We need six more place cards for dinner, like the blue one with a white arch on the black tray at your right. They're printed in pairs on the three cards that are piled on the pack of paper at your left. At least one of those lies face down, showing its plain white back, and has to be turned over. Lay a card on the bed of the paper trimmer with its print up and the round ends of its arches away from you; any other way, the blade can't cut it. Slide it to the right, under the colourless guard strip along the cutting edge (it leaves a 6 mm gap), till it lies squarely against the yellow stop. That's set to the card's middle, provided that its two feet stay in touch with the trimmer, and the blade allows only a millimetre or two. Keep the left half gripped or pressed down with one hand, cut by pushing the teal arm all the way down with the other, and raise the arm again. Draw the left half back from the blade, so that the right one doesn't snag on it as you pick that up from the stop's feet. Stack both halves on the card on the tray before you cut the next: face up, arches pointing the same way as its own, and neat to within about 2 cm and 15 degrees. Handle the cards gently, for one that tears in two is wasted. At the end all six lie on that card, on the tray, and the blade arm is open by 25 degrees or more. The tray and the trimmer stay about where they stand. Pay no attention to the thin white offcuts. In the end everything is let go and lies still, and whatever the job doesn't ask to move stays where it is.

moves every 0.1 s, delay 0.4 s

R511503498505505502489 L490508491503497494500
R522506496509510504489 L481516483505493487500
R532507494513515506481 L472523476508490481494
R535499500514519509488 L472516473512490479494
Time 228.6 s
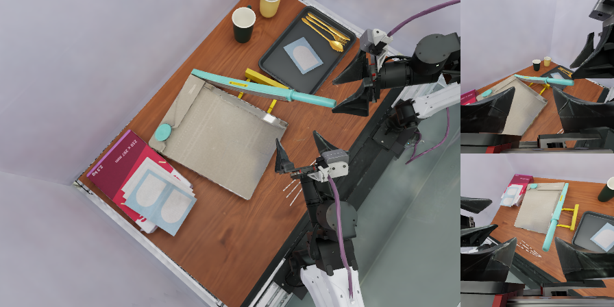C577 R565652324409542506519527594088 L539648297477492597597498523087

R528499511515524512485 L474511474514491478493
R521507517515527511492 L476510476515493478500
R511518521516528511491 L477513478514494478495
R503520521515528512500 L478514478514494479500
R499509519510522511500 L480513478515495479495
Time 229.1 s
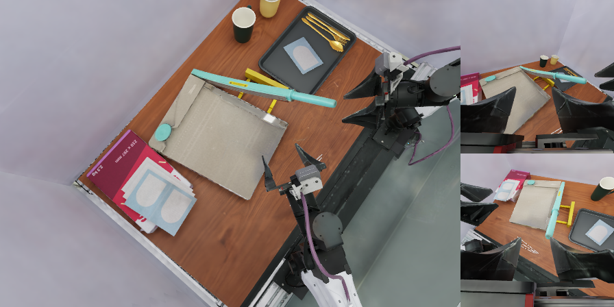C577 R575656317409537516523514596065 L528659288460494591590479538081

R497497514504516510500 L480512478515495480500
R498488509500510509500 L489505487512498486500
R499489506499507507500 L489504488512499486500
R500492504499505505500 L488506487512498486500
R500495503499504504500 L490504489510499489500
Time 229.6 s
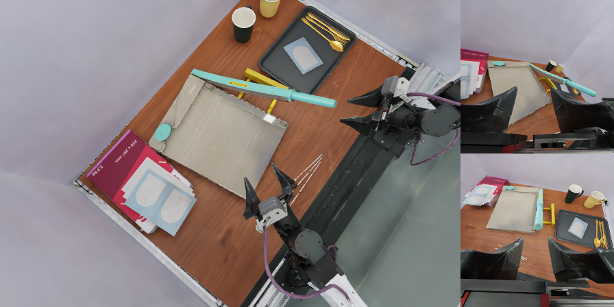C577 R578667321413527541542497591056 L517668278445496583575454547076

R500496502499503503500 L486508486510497488494
R500498501 L486507486512497487494
L490505490510499490500
L484509486510497488500
L483511486510497486500
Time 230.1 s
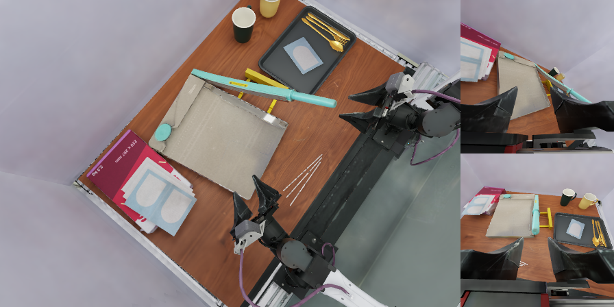C577 R577663323414521547548501588056 L509674270435500576557434549073

L487508490508499489500
L483511487508497487494
L483511487509497487494
L487507490508498491500
L483512486509496489500
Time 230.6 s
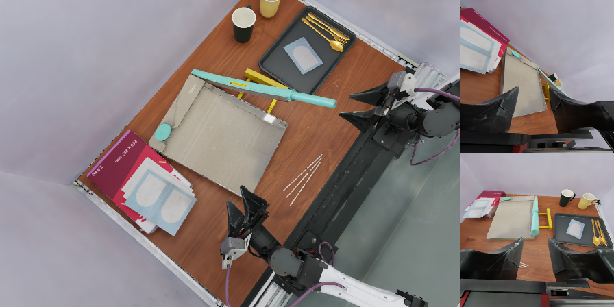C577 R578663323415521548549502587056 L501680263428504569541422547069

L482512486510496488500
L486506489508498492500
L482509485508496489494
L481509485509496489494
L485504489507497492500
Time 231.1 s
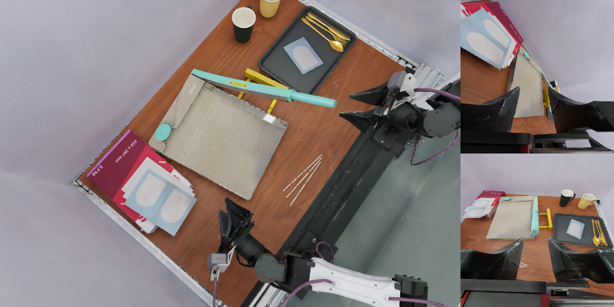C577 R578663323415521548549502587056 L494687256423513563521412543064

L480507488508496490500
L478506489509495490500
L474507490510494490494
L472506491509493491494
L475502496508494494500
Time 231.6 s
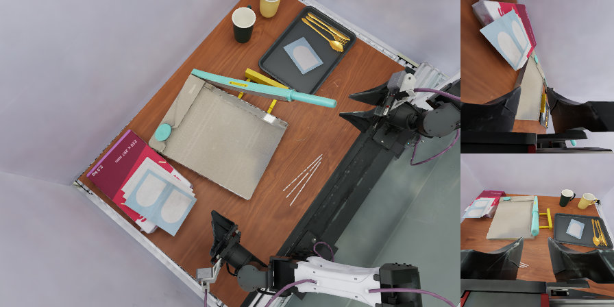C577 R577663323415521548549502587056 L487697248421526555494407536059

L480490497505496501500
L479486497504495503500
L479488497503496503500
L479491498503495502500
L481493498503496501500
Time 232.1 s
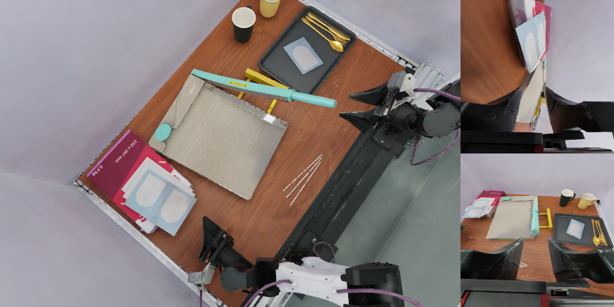C577 R577663323415521548549502587056 L482708246424538552473408527053

L482491499503496502500
L482490498503497503500
L482490499502497503500
L483490499502497503500
L484488500502498504500
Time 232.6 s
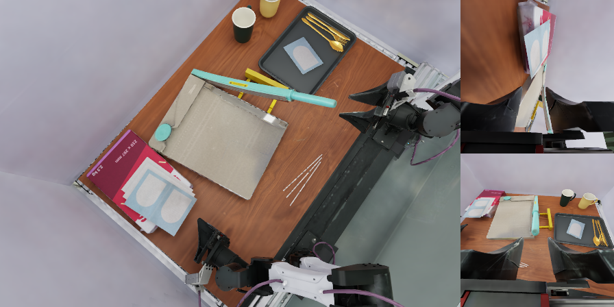C577 R577663323414521547549502587056 L479710245423541550466409522053

L486486500501499505500
L488485501501499506500
L488484501500500506500
L489484501500500506500
L489484502500500506500
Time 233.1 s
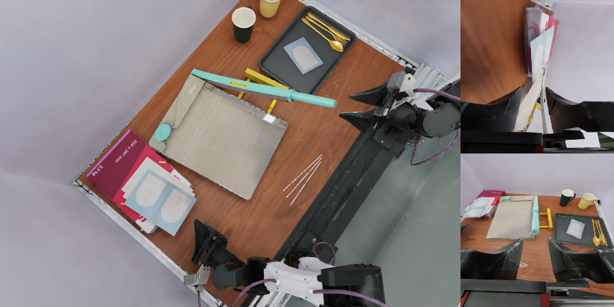C577 R577663323414521547549502587056 L477713244423543548461410519053

L491487502500500505500
L495492502500500503500
L498497501
hold
hold
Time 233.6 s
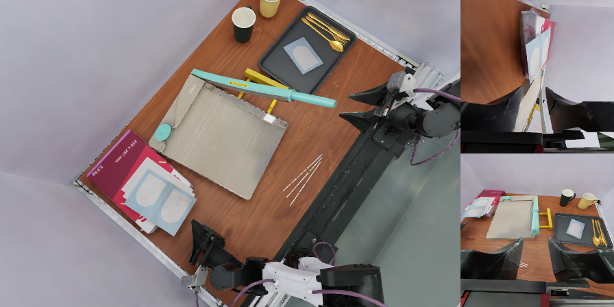C577 R577663323414521547549502587056 L474710244421540547465408518053

hold
L492509506
L485515510
L481520513
L480514511
L480504508501499504500
L481498506501499505500
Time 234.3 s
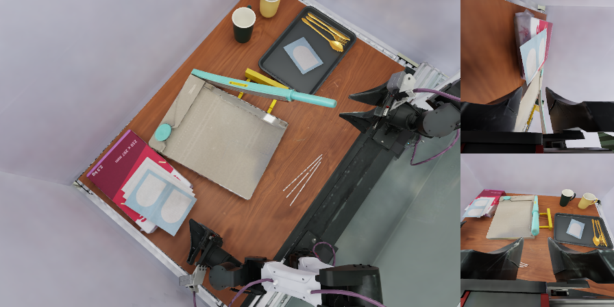C577 R577663323414521547549502587056 L472710245421539548465408519053

L485498504501499504500
L489499504500499503500
L491499504
L492500504
L492501504
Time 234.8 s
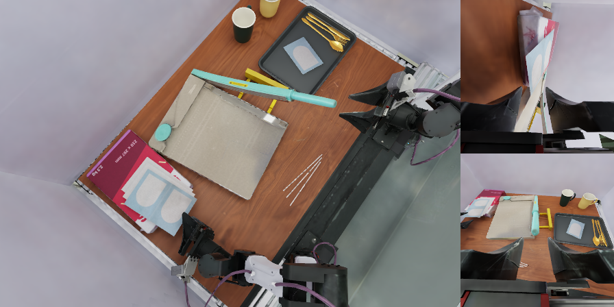C577 R577663323414521547549502587056 L465716249422540548464408518053

L493502504
L495502502
L498501501
hold
hold
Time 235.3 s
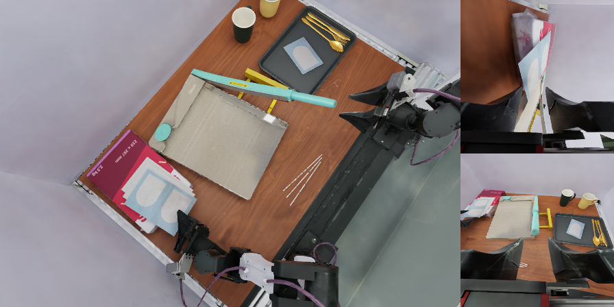C577 R577663323414521547549502587056 L462716251421539548466408519053

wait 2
L500501500500500500494
L500501500500500500494
L501501500500500500488
L501501500500500499488
L501502500500500499488
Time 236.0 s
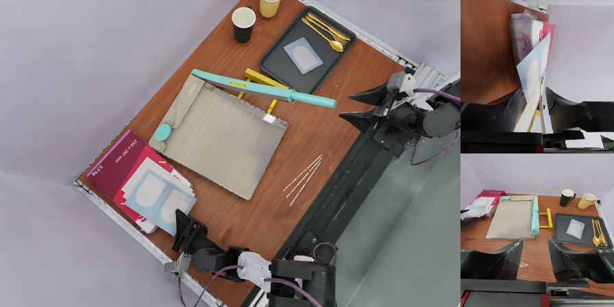C577 R577663323414521547549502587056 L461716252421538548466408518053

L501502500500500499488
L501502500500500499488
L501501500500500499488
L501502500500500499488
L501502500500500499488
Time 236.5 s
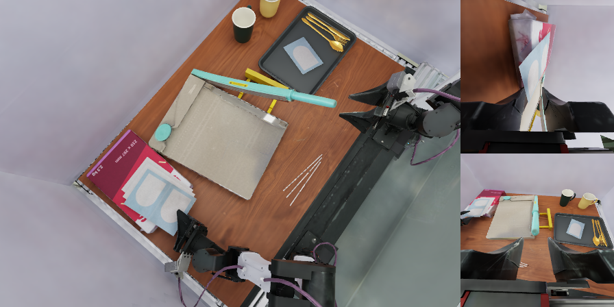C577 R577663323414521547549502587056 L461716252421538548466408518034

L501502500500500499489
L501502500500500499491
L501502500500500499493
L501501500500500499495
hold
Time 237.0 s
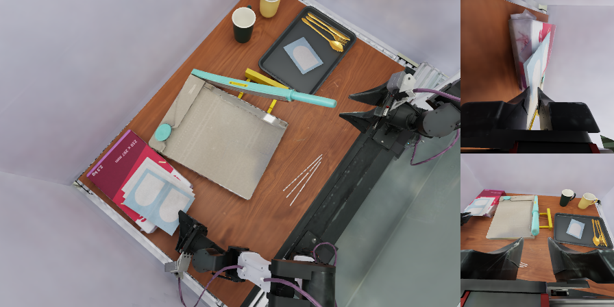C577 R577663323414521547549502587056 L461716252421538548466408518013

hold
hold
hold
L505489502501503502500
L509477505503505504500
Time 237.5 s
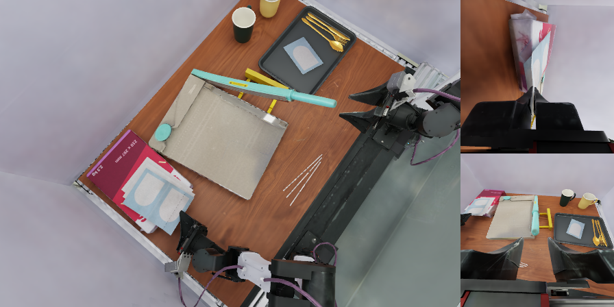C577 R577663323414521547549502587056 L461716252421538548466408518002

L514465508504508507500
L517457510505510509500
L520458510506511508500
L522463510506511506500
L523466510506511505500
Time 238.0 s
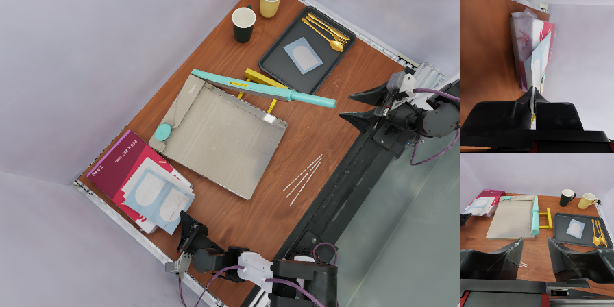C577 R577663323414521547549502587056 L462713252421537549468407518001

L524466510506512505500
L519477507504509503500
L514488504503507501500
L509497502501504499500
L506500501501503499500
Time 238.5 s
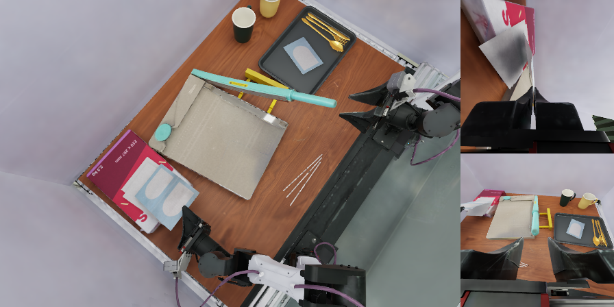C577 R577663323414521547549502587056 L467697256423524559481403514001

L505499500
L504497500
L504498500
L503498499
L502498498
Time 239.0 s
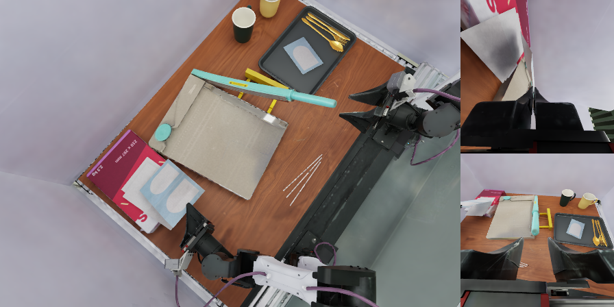C577 R577663323414521547549501587056 L469694257426523563481403514001

hold
hold
L500502500
hold
hold
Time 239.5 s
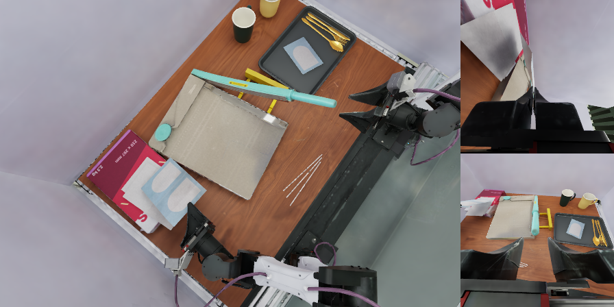C577 R577663323414521547549501587056 L470693258427522565482402513001

hold
L502501513499507500500
L505501527498514499500
L507501539497521499500
L508499547496525500500
L509499548496527501500
L510502546496527500500
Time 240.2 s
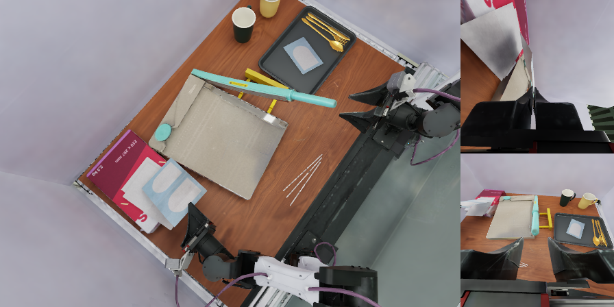C577 R577663323414521547549501587056 L471694258429523566481403513001

L510507545495527500500
L511510545495528499500
L511513544495528500500
L512515543496528499500
L512518541496528499500
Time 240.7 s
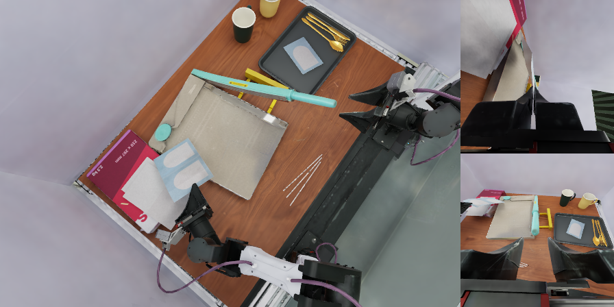C577 R577663323414521547549501587056 L473694273449525582485403520001

L512520540496528499500
L512521539496528499500
L513522538496527499500
L514525533494524499500
L515526527493521499500
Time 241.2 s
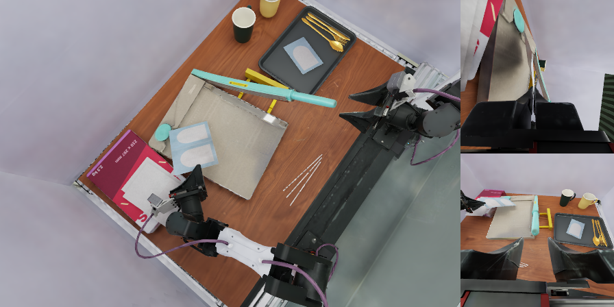C577 R577663323414521547549501587056 L475700291480530593493405529001

L514520516494515498500
L513521509493511498500
L511521505492508499500
L509521506491507499500
L508517506493505499500
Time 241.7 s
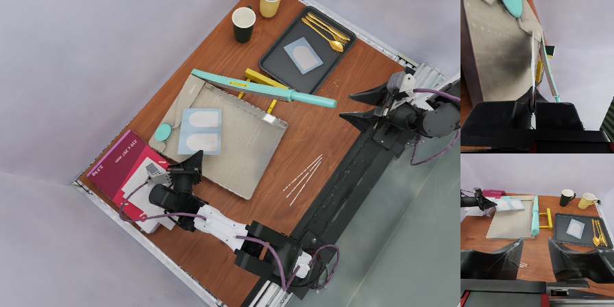C577 R577663323414521547549501587056 L476707302502535594501406535001

L506517506493503500500
L505516504493502500500
L503517504493502500500
L503518505492502500500
L502517505493502500500
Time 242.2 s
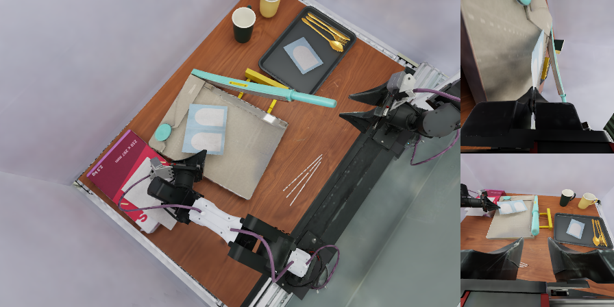C577 R577663323414521547549501587056 L479713303509542590503409542001

L502516505493502501500
L502513504494502501500
L502510504495502500500
L502507504496502500500
L502506504497502500500
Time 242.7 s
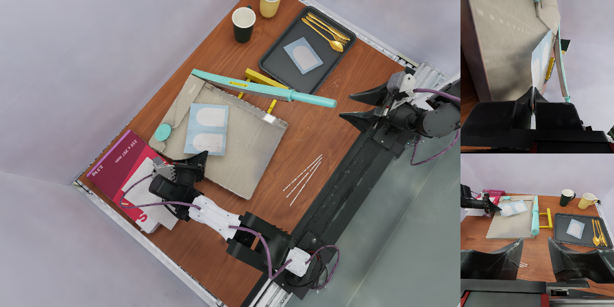C577 R577663323414521547549501587056 L480717303509546588503411546001

L502506504497501500500
L502506504497501499500
L502505504
L501503503
hold
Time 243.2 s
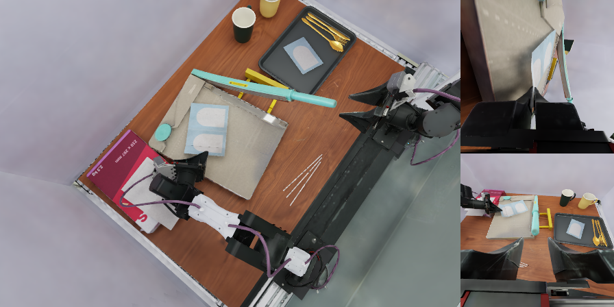C577 R577663323414521547549501587056 L480719303509549587504413549001

hold
hold
hold
hold
L502499498500501500500
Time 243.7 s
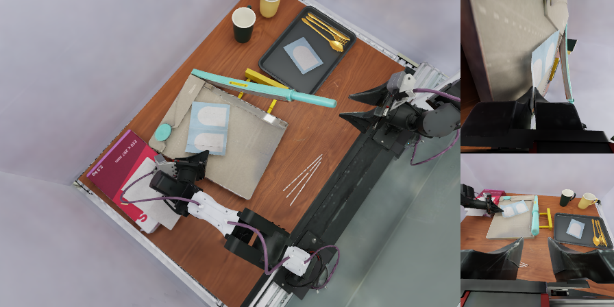C577 R577663323414521547549501587056 L480720304510551585504414551001

L504499495
L505499494
L507498493500502499500
L509498491
L509498490501502498500
L508496492
L508496493
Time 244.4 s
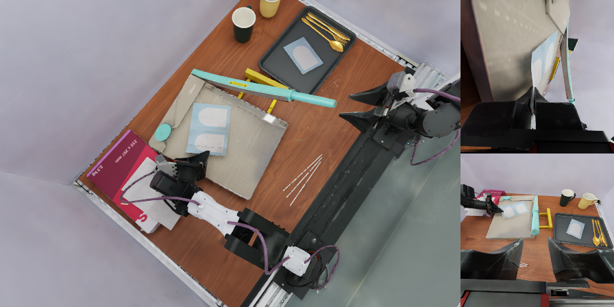C577 R578663323414521547549501587056 L481721304511551585505414551001

L508496494
L508495494
L508495494
L507494495
L505494497
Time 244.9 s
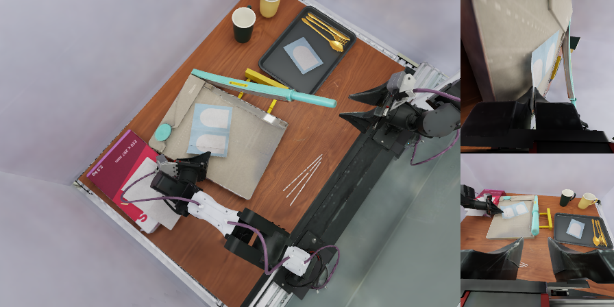C577 R578663323414521547549501587056 L482721303512552584505415552001

L502494499
L500494500
L499495500
L498497500
L498499500
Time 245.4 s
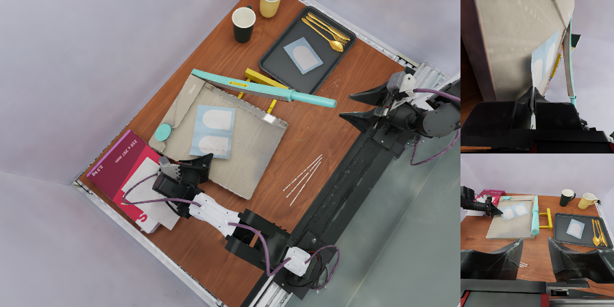C577 R578663323414521547549501587056 L484721302514551585504414551001

hold
hold
hold
L504501505499501501500
L510502509499502501500
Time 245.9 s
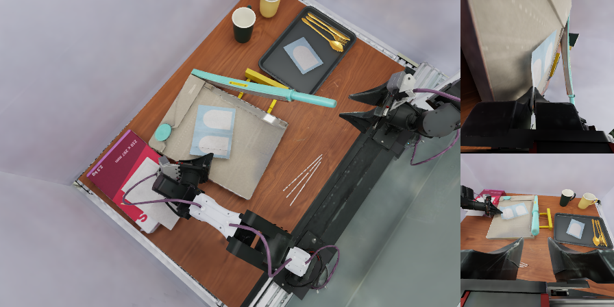C577 R578663323414521547549501587056 L484720302514550585504414550001

L515502513499504501500
L519503516499505501500
L524503520499507501500
L526504521499507501500
L527504523499508502500
L527505525499508502500
L526505527499509502500
L525504529499509502500
L523504530499509502500
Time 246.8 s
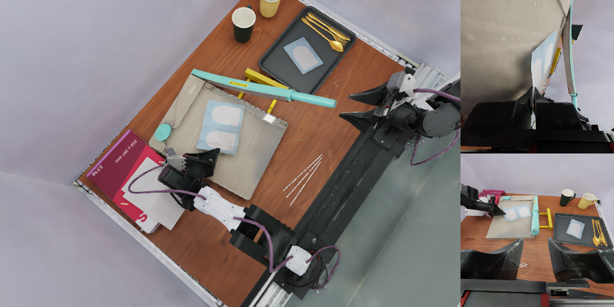C577 R577663323414521547549501587056 L491720307520550584508414550001

L522506530499508501500
L525510527498508500500
L530512525498509499500
L528511522498508499500
L522510517498506499500
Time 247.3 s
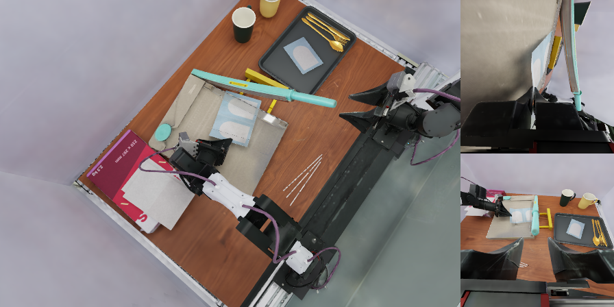C577 R577663323414521547549501587056 L500718315529550582516413548001

L519509515498505499500
L519509515499505499500
L518509515499505499500
L519508515499505499500
L522508516499506499500
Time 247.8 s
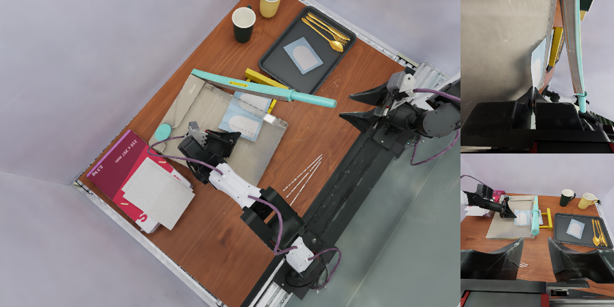C577 R577663323414521547549501587056 L508719321535551579520414547001

L524508517499507499500
L523508516499507498500
L520507514500506498500
L516506513500505499500
L513506511501504499500
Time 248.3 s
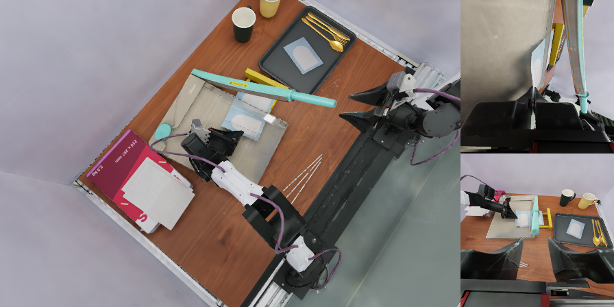C577 R577663323414521547549501587056 L511719322537552577521414547001

L509506509501503499500
L507506509501503499500
L507506509501503499500
L507506509501503499500
L507505508
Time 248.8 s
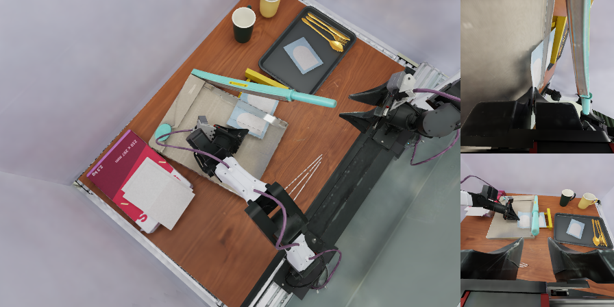C577 R578663323414521547549501587056 L515720324539552576522415548001

L502503506
L497501502
L494500501
L495500500
L495501499
